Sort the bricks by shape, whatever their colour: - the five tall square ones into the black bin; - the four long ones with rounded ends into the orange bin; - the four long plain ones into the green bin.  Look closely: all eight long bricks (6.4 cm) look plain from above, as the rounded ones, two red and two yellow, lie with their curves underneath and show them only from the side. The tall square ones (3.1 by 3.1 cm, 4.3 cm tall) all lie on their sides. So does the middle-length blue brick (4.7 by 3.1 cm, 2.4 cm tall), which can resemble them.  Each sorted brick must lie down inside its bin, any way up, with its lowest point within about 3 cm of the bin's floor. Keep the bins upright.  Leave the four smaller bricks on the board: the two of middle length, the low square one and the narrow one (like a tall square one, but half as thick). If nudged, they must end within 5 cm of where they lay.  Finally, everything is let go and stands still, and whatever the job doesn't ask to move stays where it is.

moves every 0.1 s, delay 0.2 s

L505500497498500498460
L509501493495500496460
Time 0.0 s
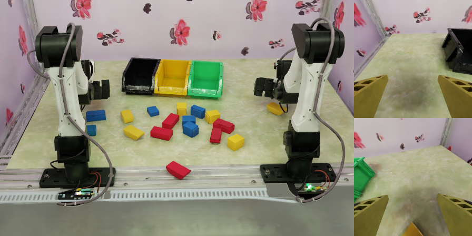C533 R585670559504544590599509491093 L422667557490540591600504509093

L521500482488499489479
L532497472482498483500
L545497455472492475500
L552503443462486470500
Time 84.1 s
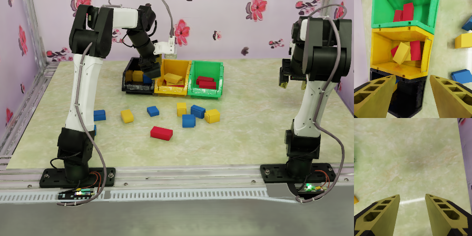C533 R595656536505593537599501485047 L487660564536591521501522402063

L530498442485495500500
L526497462494498497500
L523495479501499495500
L515490492504500493500
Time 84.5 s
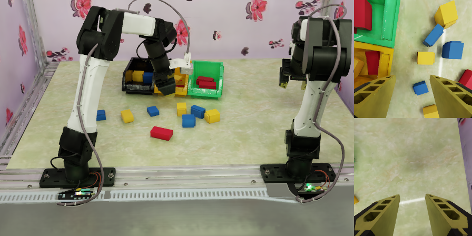C533 R595656536505593537599501485047 L498670542529596498504496400063

L511484499506500493500
L509477506508500492500
L509474507508500492500
L509471507508501492500
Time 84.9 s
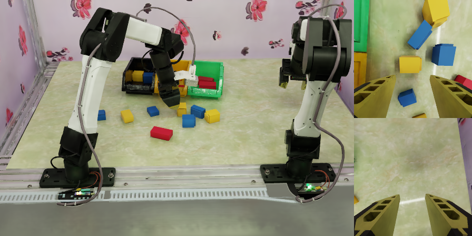C533 R595656536505593537599501485047 L498674539528596495505494400063

L509470507508501492500
L508470507508501493500
L508470506508501493500
L508472505507501493500
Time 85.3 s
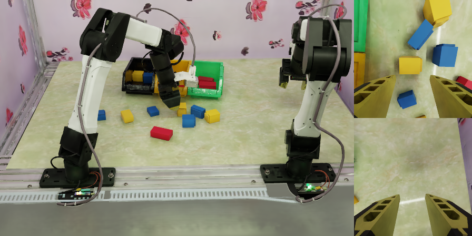C533 R595656536505593537599501485047 L499674539528596496505495400063

L506478504505501494500
L505489502502501496500
L503497501
L502500501
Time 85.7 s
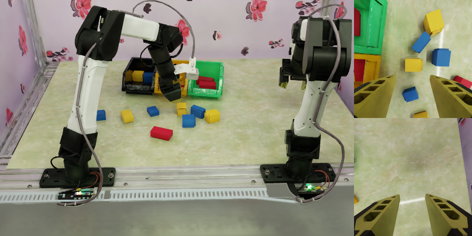C533 R595656536505593537599501485047 L500667540533594502505501400063

hold
hold
hold
L500500502
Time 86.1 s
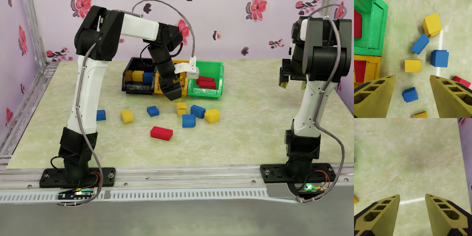C533 R595656536505593537599501485047 L500667540534594502505500400063

L500500502
hold
hold
L500502500
L500503499
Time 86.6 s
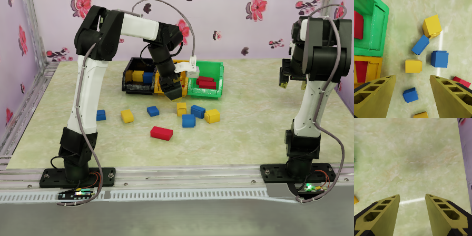C533 R595656536505593537599501485047 L501666540535594502504501400063

L499503499
L499503500
L499503500
L500503499
L500503499
L499502500
L499502500
hold
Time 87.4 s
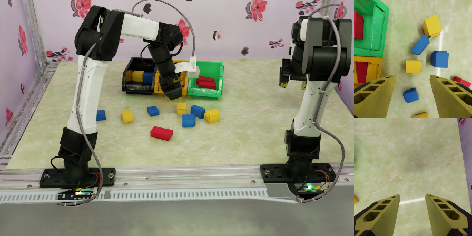C533 R595656536505593537599501485047 L501667540534594502504501400063

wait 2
L501503501
L503505501
L506516502501500499500
L509525504503500499500
L508531502
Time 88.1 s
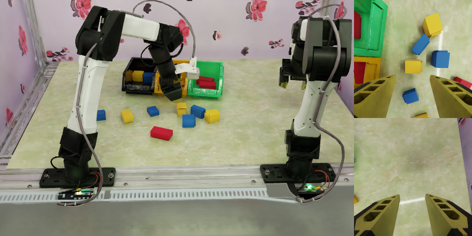C533 R595656536505593537599501485047 L501668541534594501504500400063

L505537497500500500500
L501530495499499501500
L500521496499499501500
L499512496
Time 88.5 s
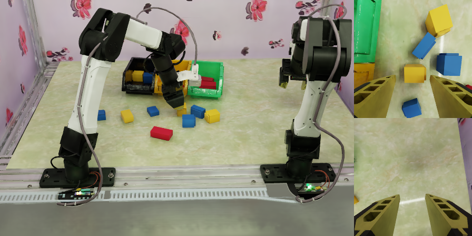C533 R595656536505593537599501485047 L503677541535594502503501400063

L500509496
L499509495
L498509494
L498509493
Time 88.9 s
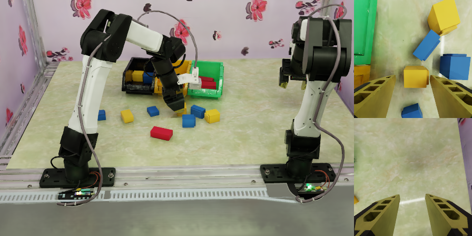C533 R595656536505593537599501485047 L503678542535594503503502400063

L498509493
R496501499499497500505 L498507495
R491501498499494500505 L499503498
R484503492497491500500 L499502500500498501464
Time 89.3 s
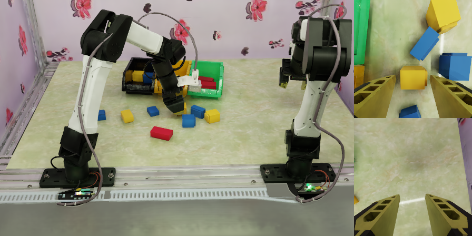C533 R595656536505593537599501485049 L503680540534594501502500400063

R476504486495488501500 L499501500500499501464
R469504481494486500500 L499501500500499501481
R465504476494486500500 L499501501500499501487
R456504473494481500500 L499486502501499500488
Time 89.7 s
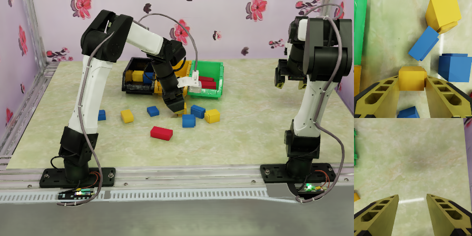C533 R589657536502593536600500493052 L503680540535594501503500400040

R451505471493476499500 L500470502502500499488
R447502475494474499500 L495455501501496501490
R445498479495473498500 L490440500500493503490
R446497479495473498500 L479429507499472505490
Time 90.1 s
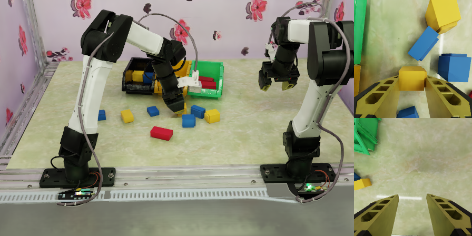C533 R573656531494594533599500517052 L503679540534594500504499400039

R446497479495473498500 L468425512497453508490
R447499479495474497500 L462433518497440507490
R447503478493474496500 L459443522497435505490
R448504478493475495500 L457459523497433503490
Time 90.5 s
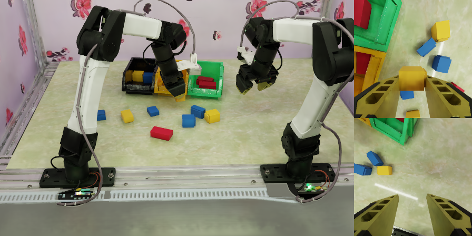C533 R554655526486595528589500545052 L500662543528596509536498407039

R449503479494475495500 L458469524498432503490
R450503478495476495500 L461474525500432502490
R450503478495477494500 L463479526502433501490
R451504478495479494500 L463484526503433500490
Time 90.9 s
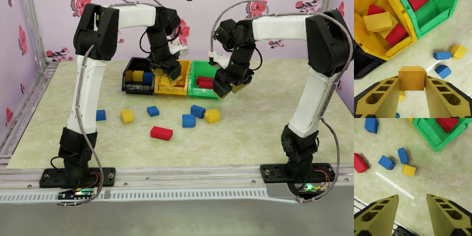C533 R534655521481596520573500568052 L490654551516597518584496446039

R451504478495480493500 L462488526504432499490
R452506478495482493500 L461489526506432498490
R451507478495483493500 L461487526509433498490
R453511478496485493500 L460486526511433497490
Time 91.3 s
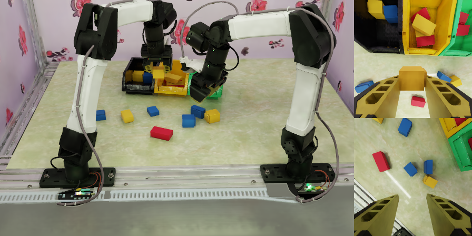C533 R512655515480597513555500584052 L481652559501596527599494515039

R455514479496486493500 L459487527512434497490
R462521480497488493500 L457489527514434497490
R467525481497489493500 L455490527515435497490
R476530486497492494500 L455493528516437496490
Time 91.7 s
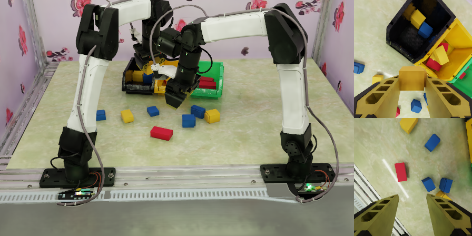C533 R495659509481598508542500591052 L473652567488594532571485569039

R479531492498494496500 L456495530516440496490
R486522497500496498500 L465498531515453496490
R488512500501497501500 L474501531513466496490
R490504501501498502500 L481506516507480500490
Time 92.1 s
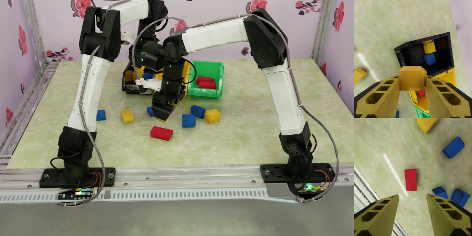C533 R490667506486599505538501593052 L465653576477591534529473592039

R493502500 L485508507503489502490
R495503499 L487502503503494504490
R496503499 L487500502502496504490
R497503499 L487497502502497505490
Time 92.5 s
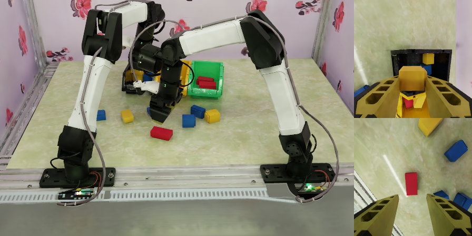C533 R489667507484599506537501593052 L463657578475591533514470594039

R497503499 L487494503502497504490
R498504499 L487494503502497504490
R498504498 L488494503502498504490
R499503499 L489494502501498504490
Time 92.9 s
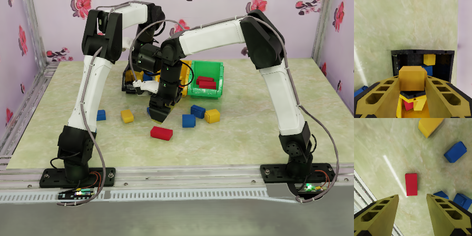C533 R488667507484599506537501593052 L462658578474591533513470594039

L492495501501499503490
L496496501
L499496501
L500497500
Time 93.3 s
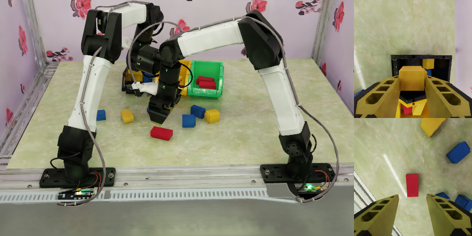C533 R488668506484599505536501593052 L460658579471590533512469594039

L500497500
L501497500
L501497500
L501497500
L500497500
L500498500
L500498500
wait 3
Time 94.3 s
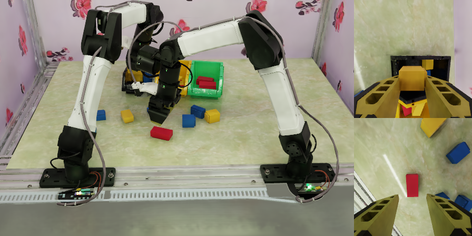C533 R488668506484599505536501593052 L459657579470589534512468594039

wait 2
R504508498500500499500 L505499503500502497490
R507516497499500497500 L510498508501504494490
R504529497499500498500 L508509516499504492490
R503540498499499499500 L506523521497504491490
R500541499 L504540526496502493490
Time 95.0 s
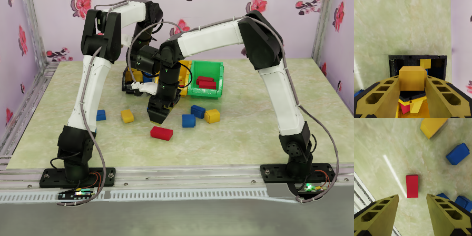C533 R487669507484598506536501593052 L460654581474589536512466593039

R496535501500500501500 L505553526496501495490
R496522502 L509553522497501497490
R499515500 L511545519498502497490
R503510498 L509535511498502497490
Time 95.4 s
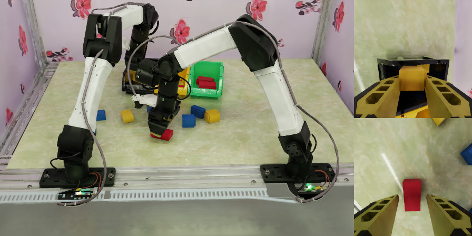C533 R486680507483598506535501594052 L458667587475592531511471595039

R505510497 L507531504497502498490
R507509497 L505524501497501498490
R508509496499500497500 L505523500497501498490
R508510496499500497500 L505523500497501498490
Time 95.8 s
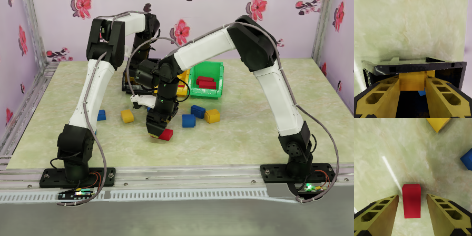C533 R485680508481598507535500594052 L459670589476592531511471595039

R508510496499500497500 L504523500497501498490
R507508496499500497500 L504523500497501498490
R504505498 L504523499497501498490
R502502499499500499468 L504522498496501499514
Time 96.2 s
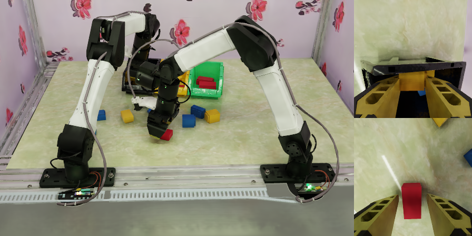C533 R487682507483598506535501594052 L459671589476592532511470595039

R501501499499500500468 L502516497497501499514
R501501499499500500482 L501494498499501499511
R501501499500500500490 L501475497
R500486500501500501490 L500449494503500499500
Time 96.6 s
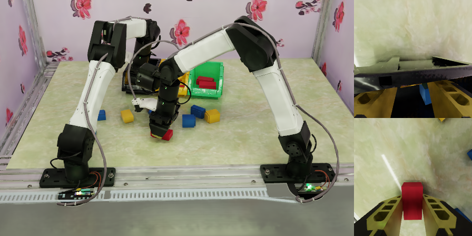C533 R487682507483598506535501594030 L460677589477593528512474596052

R499471501501500502490 L498428489504499499500
R504454501501499501490 L501421479503503499500
R507438501501499500490 L504416470503506499500
R513424514505499501490 L501427464498524500500
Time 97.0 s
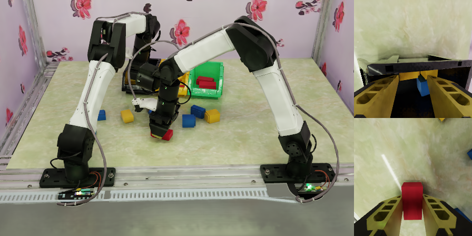C533 R487680507485599505535501594030 L460666588478593529512473596052

R521417526509498501490 L496440462494540501500
R526423539512498502490 L491460458491554503500
R531432551515499502490 L488473458491561504500
R533443565518500502490 L485479462493564503500
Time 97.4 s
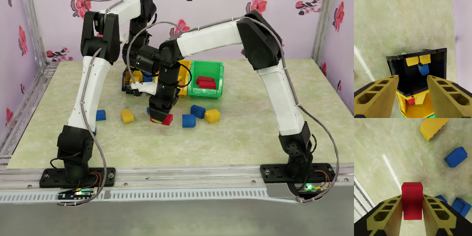C533 R488664511482598509533497594030 L460653578487595529539479589052

R531448575522499503490 L488477468497566501500
R534463582522497500490 L491477471501568499500
R538475586522496497490 L493479471503569498500
R540477587523496495490 L493480472506569497500
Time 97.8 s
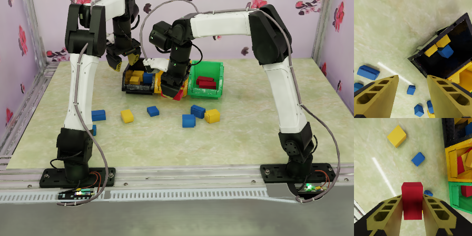C533 R500656535485596524534483592031 L451654564501598518588490547052

R539477589523496494490 L493481473509569496500
R536480587520496493490 L494482473512569494500
R535483586518496492490 L494483473515569493500
R533488580515498494490 L494484473518568493500
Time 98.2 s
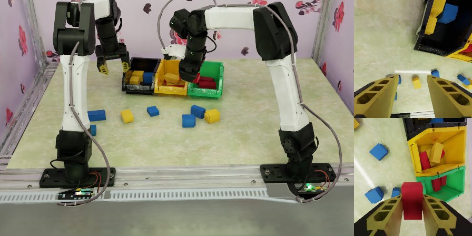C533 R513654557490592537532468589031 L446654556514598513599487494052

R531490574513500495490 L494486473521568492500
R521494559511500498490 L494491474524567491500
R512497548510500499490 L493496474526567491500
R506502527506500499490 L491507474527563490500
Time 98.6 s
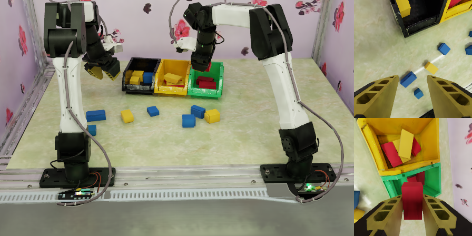C533 R523657579496590544530459586031 L439657546530595510571484431052

R504505514504500498490 L489516473528559489500
R504498510504500499490 L490518476523543491500
R504494509504501500490 L491516481519529493500
R504493509504501500490 L499503490515518495500
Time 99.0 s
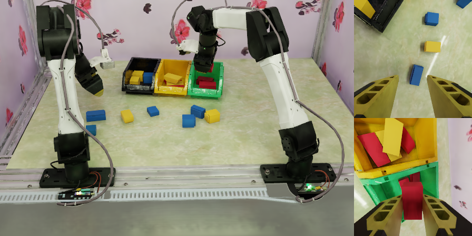C533 R524661581497590544528459587031 L432666536542590506533490406052

R504493509504501500490 L503495496511510495500
R504493509504501500490 L506488500509505496500
R504493509504502500490 L508486500506503496500
R504493508503502500490 L508485499505501496500
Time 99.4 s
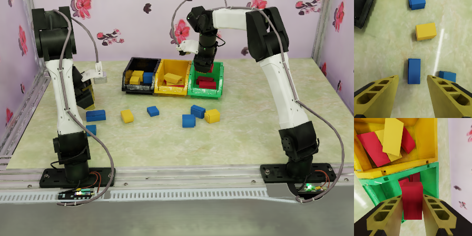C533 R524661582497590544527458587031 L430671534545589507519497402052

R504494506 L508485499504501496500
R502495505 L508485499504500496500
R500495504 L507485499504500497500
R498495502 L506487498503500497500
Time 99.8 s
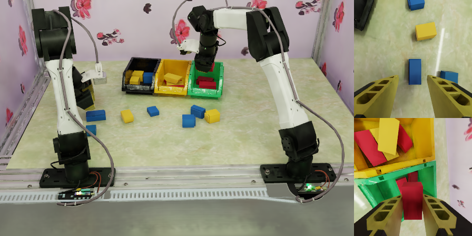C533 R525660583498589546528457586031 L430671534546589507518499402052

R498495502 L505491497
R498496502 L504497496
R499498501 L503500496
L502501496
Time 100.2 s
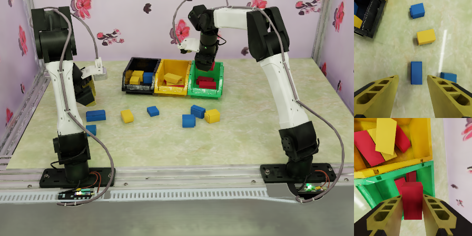C533 R525659584498588547529456585031 L431667535548587512518503402052

R500502499 L501501496
R500502499 L500501497
R500502499
R500501499
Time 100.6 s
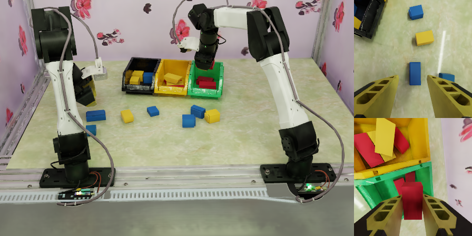C533 R525659584497588547529455585031 L432667534548587510518502402052

R500502499
R500502499
R500502499
R500502499
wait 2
R497504500499501504490 L503504502
R493507502499502508490 L506507503
R497517511500504510490 L509519506501500500500
R501528519502507511490 L509530510503499500500
